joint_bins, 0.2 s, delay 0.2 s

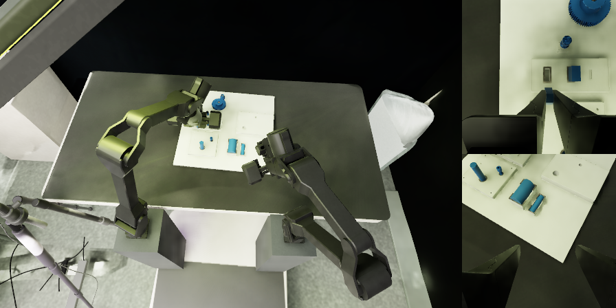R joints 26 45 35 -45 0 0, 199 -151 117, 52 26 -82, 45 -89 0, 60. L joints -27 107 73 -35 -9 -20, 386 88 54, 39 -2 -92, -8 -100 -1, 5. Camera -190 -45 887, 47 0 -88, 3 -100 1

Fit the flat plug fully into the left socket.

128 128 128 128 128 128 177 123 133 125 143 110 129 0
